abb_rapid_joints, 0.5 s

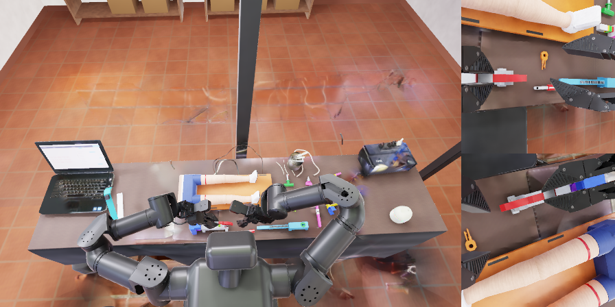R joints -133 -42 138 -142 -110 31 -21, 317 -69 122, 24 31 -92, 94 -33 13, 54. L joints -72 68 -79 -139 54 52 -31, 295 62 103, 0 -57 -82, -100 -1 1, 12. Camera -82 -1 1339, 53 -2 -84, -4 -100 0
T_ROB_R: MoveAbsJ [-132.6,-42.3,137.6,-142.2,-110.1,31.0,-20.5], vmax, fine, tool0;
T_ROB_R: g_MoveTo 54.2;
T_ROB_L: MoveAbsJ [-71.9,67.7,-78.8,-139.0,53.5,51.6,-30.6], vmax, fine, tool0;
T_ROB_L: g_MoveTo 11.9;

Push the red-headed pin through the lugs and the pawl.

T_ROB_R: MoveAbsJ [-123.2,-33.3,134.7,-144.1,-111.6,43.0,-33.7], vmax, fine, tool0;
T_ROB_R: g_MoveTo 55.4;
T_ROB_L: g_MoveTo 0.0;
